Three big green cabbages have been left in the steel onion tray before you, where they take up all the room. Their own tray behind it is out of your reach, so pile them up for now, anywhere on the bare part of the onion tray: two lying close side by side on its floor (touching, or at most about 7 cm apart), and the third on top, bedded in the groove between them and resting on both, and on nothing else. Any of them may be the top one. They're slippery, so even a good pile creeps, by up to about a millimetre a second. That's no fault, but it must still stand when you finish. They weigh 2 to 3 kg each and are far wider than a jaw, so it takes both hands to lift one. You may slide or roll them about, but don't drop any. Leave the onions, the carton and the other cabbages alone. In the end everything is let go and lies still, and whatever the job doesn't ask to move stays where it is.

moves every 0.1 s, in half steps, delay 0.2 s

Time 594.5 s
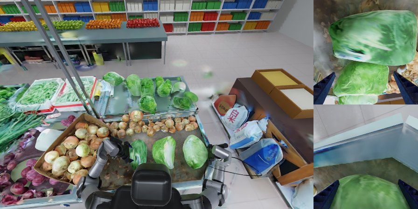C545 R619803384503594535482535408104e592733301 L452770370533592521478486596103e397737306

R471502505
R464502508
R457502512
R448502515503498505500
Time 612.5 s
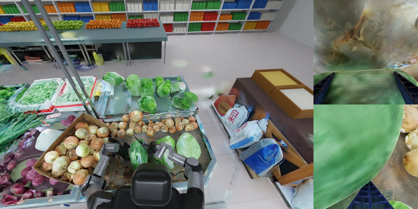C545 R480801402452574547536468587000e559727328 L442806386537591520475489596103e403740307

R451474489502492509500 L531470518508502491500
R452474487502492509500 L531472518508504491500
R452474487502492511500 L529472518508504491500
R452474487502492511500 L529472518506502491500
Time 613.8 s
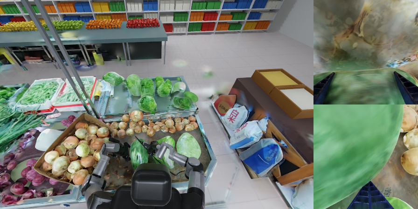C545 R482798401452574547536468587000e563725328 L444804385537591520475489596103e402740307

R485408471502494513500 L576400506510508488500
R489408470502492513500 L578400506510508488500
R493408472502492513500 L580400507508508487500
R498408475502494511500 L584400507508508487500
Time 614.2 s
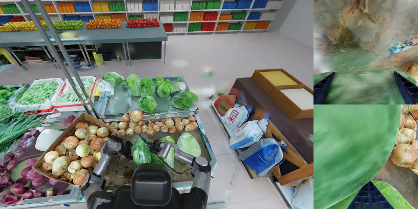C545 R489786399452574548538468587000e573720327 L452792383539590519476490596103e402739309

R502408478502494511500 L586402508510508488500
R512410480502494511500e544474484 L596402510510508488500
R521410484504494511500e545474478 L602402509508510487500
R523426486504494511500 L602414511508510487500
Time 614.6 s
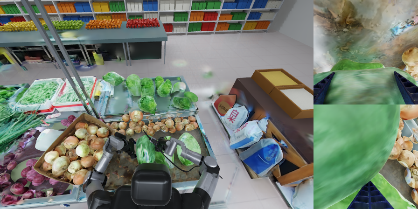C545 R500772397453574549540469586000e583713325 L462778383540589519477490597103e405736313

R521440488502492509500 L600428510508510487500
R511452486502492509500 L590442507508508487500
R514458490504494509500 L592448509508508487500
R520466491504494511500 L598454510506510487500e533478532
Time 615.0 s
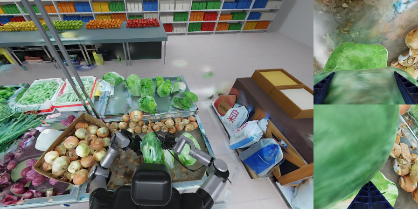C545 R514762397454573550542469585000e593707319 L475768384543588519480489597103e411733321

R518470493502494511500 L596456510506510487500e531476530
R519474495502494509500 L598462510507508485500
R527478499504496509500 L604466509507508485500
R523482498504496509500e519504473 L602464509507508485500
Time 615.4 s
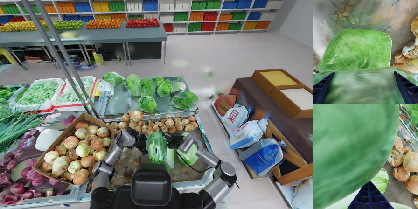C545 R526759397454573550544470585000e600703313 L487766385545588517483489598103e417731325

R522484500502496509500e517506475 L600464508507508485500
R529484499502498511500 L606464508507508485500
R526484501504498509500 L602464507507508485500
R526486501502498509500 L602462507507508485500
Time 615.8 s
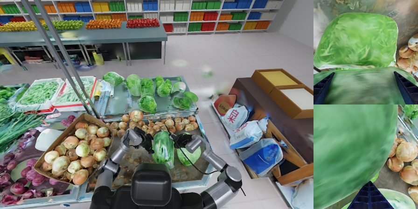C545 R539759398455573551546470584000e605702307 L501766386547587516484490598103e426730328

R528488501502498509500 L606464508507508483500
R520488502502498509500 L597462506507508483500
R508496501502496509500 L587468504507508485500
R508502503502494509500 L587474504506506487500
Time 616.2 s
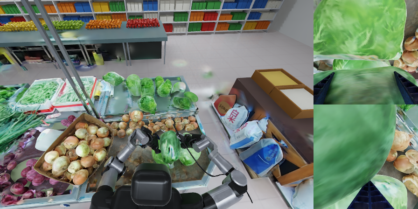C545 R552760398456573552549470582000e608700302 L514767388549586516486490599103e435728331

R494512501503494507500 L573484499506506487500
R476516500503494507500 L557490498506506487500e507490505
R464518499503494507500 L545492496506504487500e497492506
R460518499502494509500 L541488497504504489500
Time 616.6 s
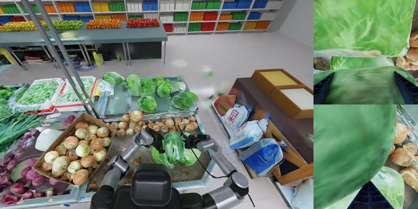C545 R560764399456573553549470582000e609701300 L521771389550585516487489599103e440727331

R462512499502494509500e493530503 L541484497505504487500
R462512495501494506500e493526503 L540482495505504487500
R462506495501492506500 L540482493504504489500
R463504493501492506500 L536482492502504490500
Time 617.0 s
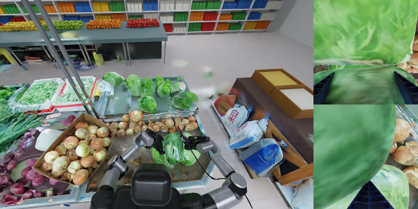C545 R560769399456572553550470582000e608704299 L521775389550585516487489599103e439727331

R463504493501494506500 L534484492502504490500e497490506
R461504493501494506500 L532486492502504490500e495488507
R459504492499494508500 L528486493501504492500
R461502493499494508500 L526486493501502492500
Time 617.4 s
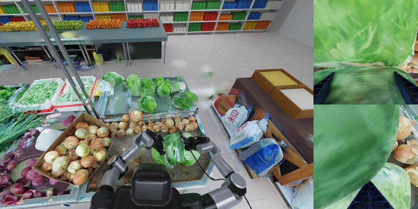C545 R561771399456573553549470582000e608706299 L522777389551585517487488599103e438727331

R461500493501494508500 L526486493501502492500
R459498492501492508500 L525486495501502492500
R459496492501492506500 L523484494501504492500
R458494494499494506500 L523484494501504492500
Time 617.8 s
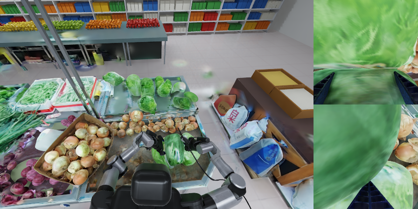C545 R562773399457573553550470582000e608706299 L522778389551585517487488599103e438727331

R458492494501494506500 L523484494499502492500
R456490494501494508500 L523484496499502494500
R456490494501494508500 L523484496501502494500
R458490494501494508500 L523482496501502492500
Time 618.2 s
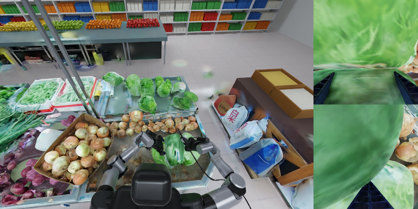C545 R562774399457573553549470582000e608706299 L523778389551584516488489599103e438727331

R458490494501494508500 L523482494501502492500
R458490494501492508500 L523482496501502492500
R458490496501492508500 L523482496503502492500
R458490496501494508500 L523482496503502492500
R458490496501494506500 L523482496501502494500
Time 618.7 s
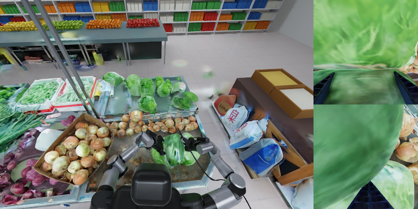C545 R562774399457573552549470582000e608706299 L523778388551584516488489599103e438727331

R458490496503494507500 L523482496501502494500
R458488496503494507500 L523482496501502492500
R458488496501494508500 L523482496501502492500
R458488496501494508500 L523482496501502492500
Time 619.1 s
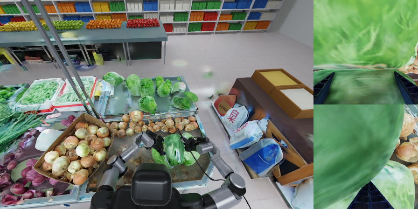C545 R562774399457573553549470582000e608706299 L522778388551585516488489599103e438727331

R458488496501494508500 L523480496501502492500
R458488496501494508500 L523480496503502492500
R464490497501494506500 L525484497503502494500
R468492496501494506500 L527486497501504494500
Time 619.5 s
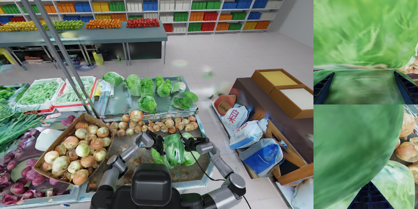C545 R562774398457573552549471582000e608706299 L523778388551584516487489599103e438727331

R474494497501496506500 L529488497501504494500
R476496498503496507500 L529488497501502492500
R480496498503496505500 L525490497501502494500
R484496499 L523492496503502494500e499490506
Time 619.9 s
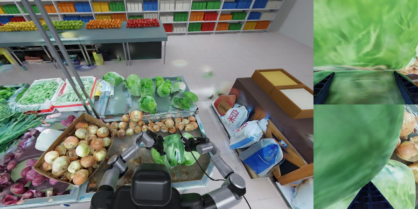C545 R562774398457573552550471582000e608706299 L523779389551585516488489599103e438726332

R490496500 L515494495503502496500e493490505
R494498499500498502500 L507496497
R500498500 L501498496500502498500
R506496501500500498500 L494500497498500500500
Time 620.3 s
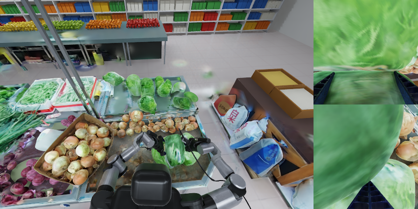C545 R563775398456573553550471582000e608707299 L524779389551584516488488599103e438726332

R518488503 L480492496
R528480503 L471484495
R536472501502498498540 L465474493
R540470495502498498540 L463470489
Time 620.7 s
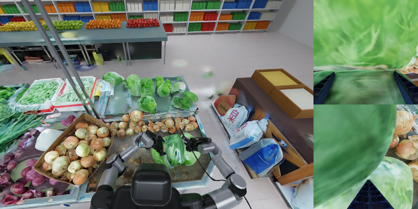C545 R565773398456573553550471582000e609705298 L521778388551584516488489599103e435725332

R551456487500498498540 L455454479
R561444481500498498540e516478470 L448442472
R564438481502500498540e514480470 L447436470
R561440481500500500540 L447438470
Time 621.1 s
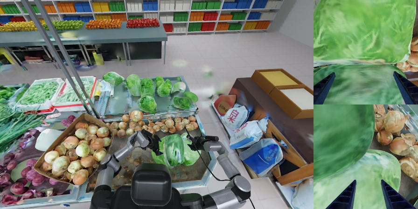C545 R574765397456573552550471582052e611701295 L513770385551584515488489599103e426724332

R547454486500498498527 L461454479
R534468492502498498512 L474470487
R515488495 L485486491
R506496499 L492496499
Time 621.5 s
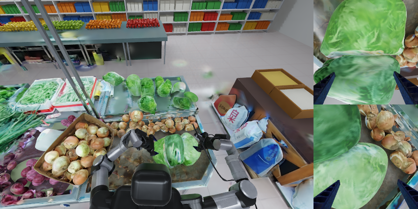C545 R584755394456573552550471582101e613697291 L505760380552584516488489599103e417722331

L496502499
Re502492498 L496502499
Re502490498 L496502499
Re502490498
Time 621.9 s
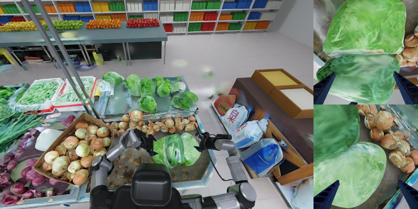C545 R586753393456573553550471582103e613701290 L503758379552584516488489599103e416721330

Re502490498
Re502490498
Re502490498
Re502490498
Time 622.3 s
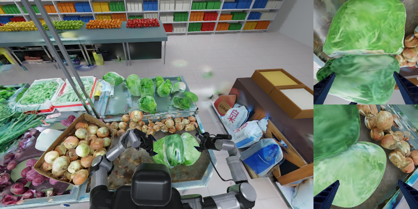C545 R586753393456573553549471582103e613701290 L503758379552584516488489599103e416722330

Re502490498
Re502490498
Re502490498
Re502490498
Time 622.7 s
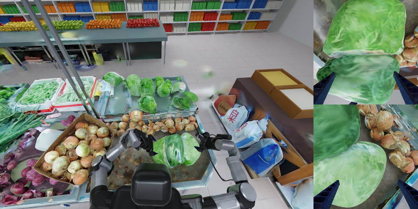C545 R586753393456573553549471582103e613701290 L503758379552584516488489599103e415722330

Re502490498
Re502490498
Re502490498
Re502490498
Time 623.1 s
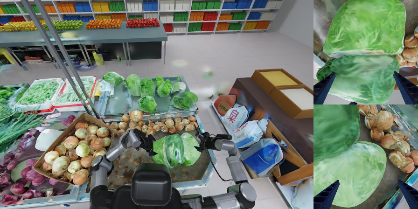C545 R586753393456573553549471582103e613701290 L503758379552584516488489599103e415722330

Re502490498
Re502490498
Re502490498
Re502490498
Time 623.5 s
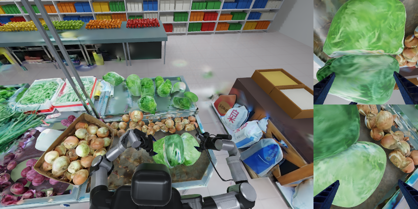C545 R586753393456573553549471582103e613701290 L503758379552584516488489599103e415722330

Re502490498
done
